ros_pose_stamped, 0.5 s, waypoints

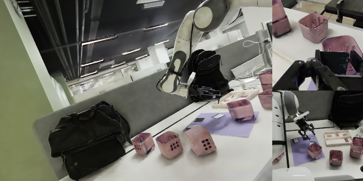R 516 -52 147, -66 -60 -45, -62 77 -12, 53. Camera -83 600 399, 95 -30 -7, -31 -88 -36
pose: {position: {x: 0.5155, y: -0.0523, z: 0.1473}, orientation: {x: 0.252, y: -0.812, z: 0.222, w: 0.477}}
gripper: {position: 0.0534}

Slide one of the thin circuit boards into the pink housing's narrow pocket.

pose: {position: {x: 0.4790, y: -0.0471, z: 0.1779}, orientation: {x: 0.277, y: -0.675, z: 0.267, w: 0.629}}
gripper: {position: 0.0136}
